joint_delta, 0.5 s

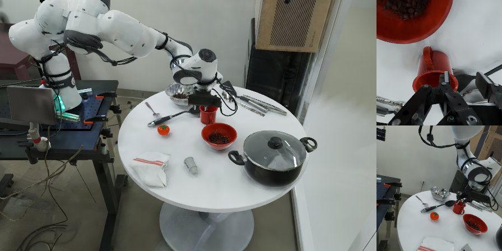R joints -50 60 48 -101 -33 136 -74, 627 -6 121, -4 33 -94, -99 8 7, 40. Camera 562 -1166 924, 1 79 -62, 100 -1 0

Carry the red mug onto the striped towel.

R552624509710492395287501
